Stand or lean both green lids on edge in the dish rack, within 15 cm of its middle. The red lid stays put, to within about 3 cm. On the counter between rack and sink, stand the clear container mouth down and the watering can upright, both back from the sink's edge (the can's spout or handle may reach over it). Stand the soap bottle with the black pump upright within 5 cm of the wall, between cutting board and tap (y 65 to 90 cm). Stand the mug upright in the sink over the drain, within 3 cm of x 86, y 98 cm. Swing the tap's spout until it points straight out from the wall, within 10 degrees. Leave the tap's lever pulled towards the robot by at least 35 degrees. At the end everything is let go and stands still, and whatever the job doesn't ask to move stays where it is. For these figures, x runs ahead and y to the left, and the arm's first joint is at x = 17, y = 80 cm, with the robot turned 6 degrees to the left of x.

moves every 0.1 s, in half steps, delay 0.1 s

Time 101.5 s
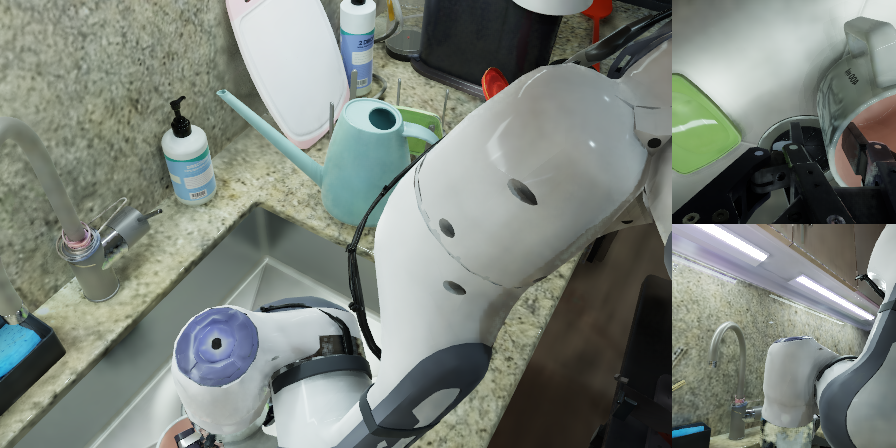C548 R467702334491598518411500455029e557558314

R493506501502500501476
R497502501500500500486
R504502502500500500494
R504500502500500500494
R504500502500500500494
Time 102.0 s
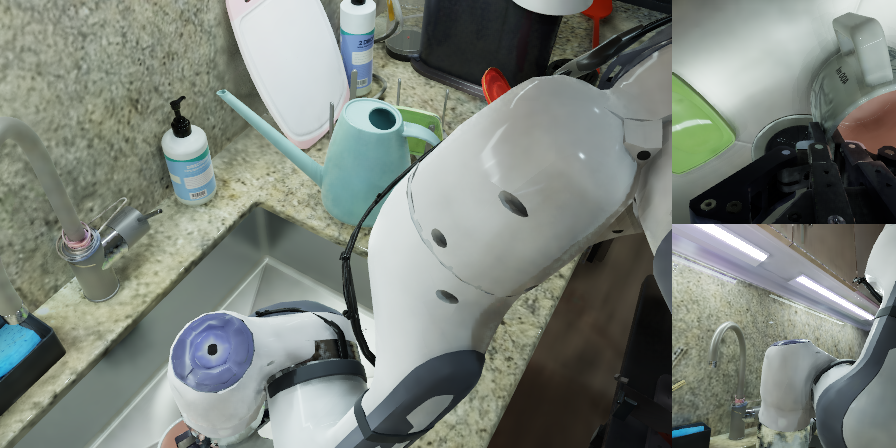C548 R466702335490598519411500454007e556559313

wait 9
R504472500
R504446500
R503402503
R502360505
R504346515
R509350519
R512402538495498498494
R514452554493496497494
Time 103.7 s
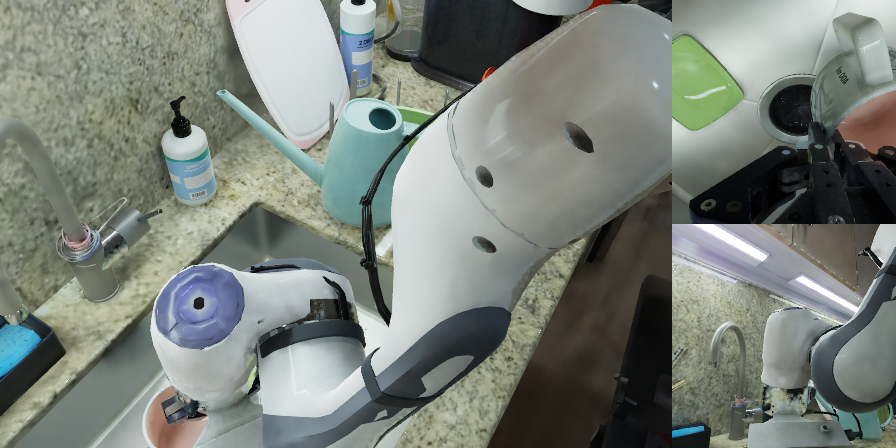C548 R464686340489597522410500456007e562551314

R512482542491496496494
R508510543491496496494
R496526540493496497494
R487540545492496499494
R476528531493496501494
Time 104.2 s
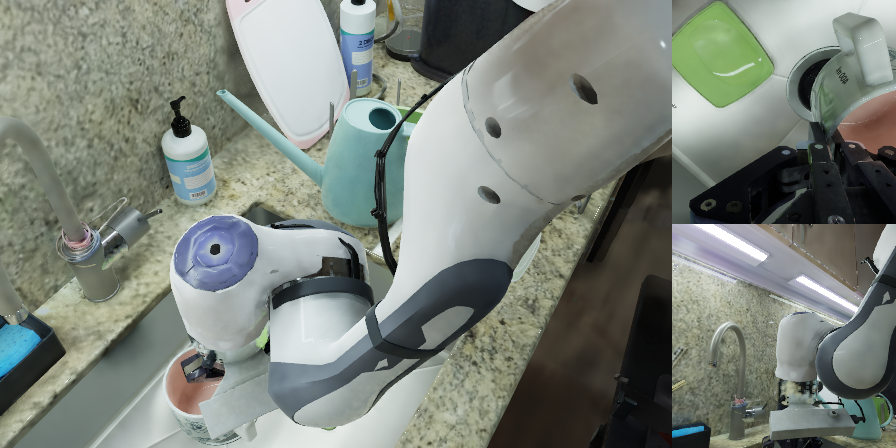C548 R469687351492597521410503456007e563551319

R471530537492496503494
R469526537494496504494
R469524537494496504494
R468520534494496504494
R468508523494496504494
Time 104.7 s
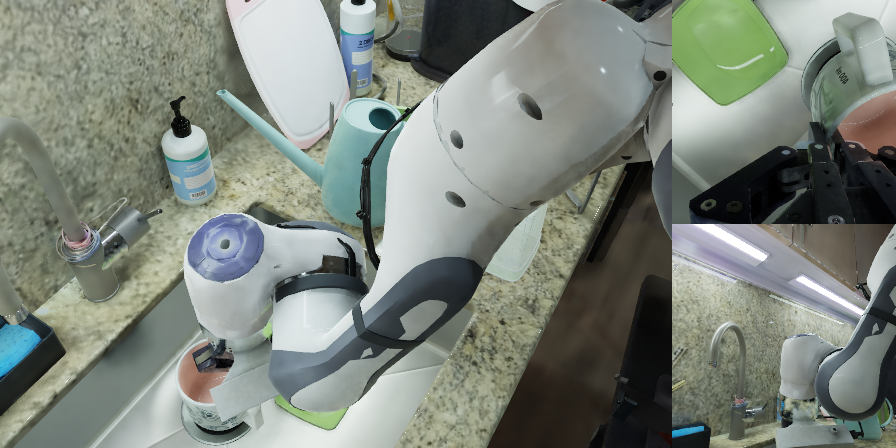C548 R469696359493598521410503456007e560557323

R468506512494496504494
R470504504494496504494
R471504501494496504494
R472504499494496504494
R473502501494496504494
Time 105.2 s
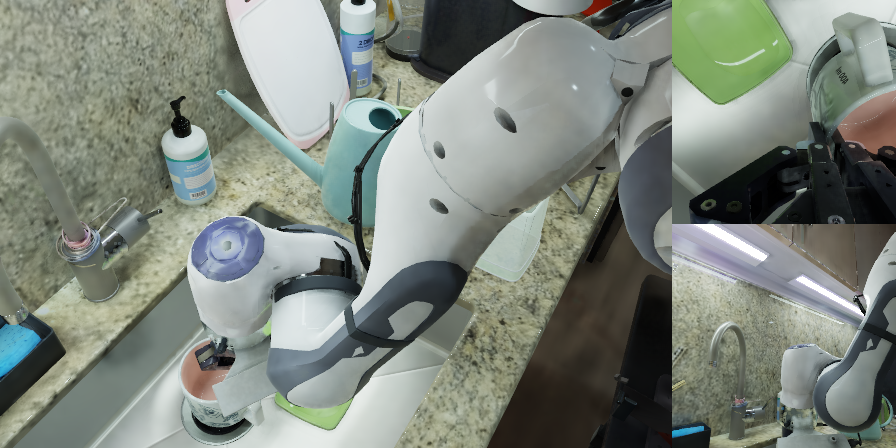C548 R469701362493598520410503456007e558562326

R473498501494496504494
R473496501496496505494
R477502499495496502494
R479502497495496502494
R482502496
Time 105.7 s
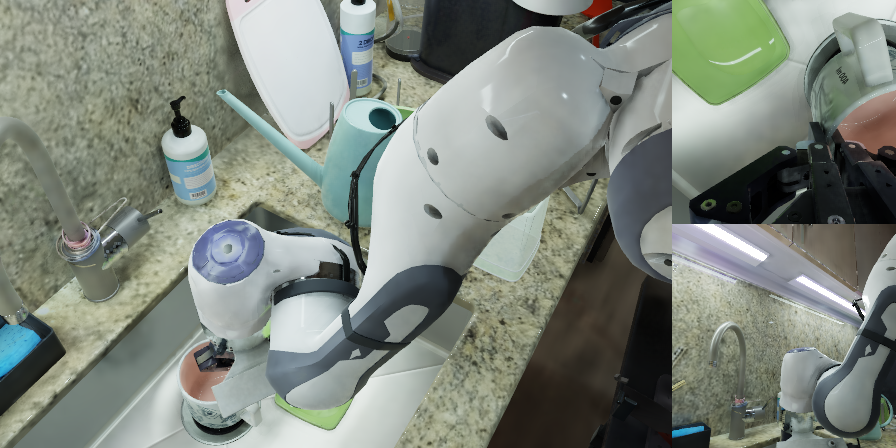C548 R468702363492598520411502455007e557563326

R483502495
R483502495
R483502495
R483502495
R485500495
R489500495
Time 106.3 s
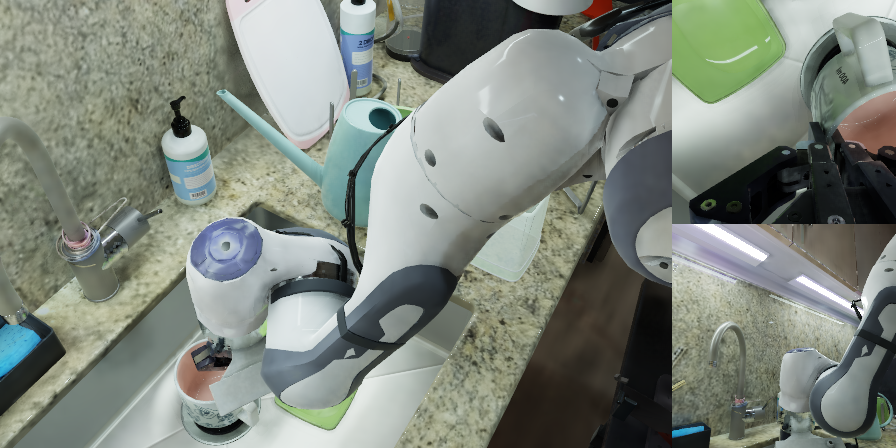C548 R467702363492598519411501455007e557564326

R493500495
R496500494
R499500493
R501498494
R502498496
